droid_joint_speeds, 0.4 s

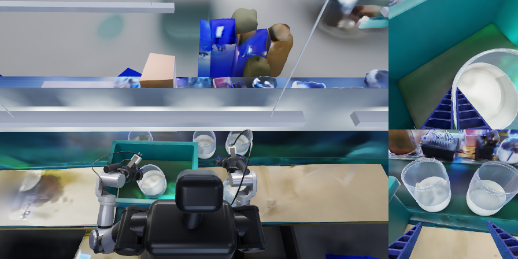R joints -10 -7 -7 -138 -15 86 -94, 441 -223 239, 81 12 -57, 15 -99 1, 103. L joints -1 34 20 -123 57 83 116, 382 286 181, 55 -36 -75, -57 -82 -3, 6. Camera -177 6 1416, 56 -2 -82, -2 -100 2

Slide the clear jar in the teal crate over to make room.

[0.00, 0.00, 0.00, 0.00, 0.00, 0.00, 0.00, 0.00, 0.31, -0.03, 0.23, -0.16, 0.13, -0.02, 0.11, 1.00]
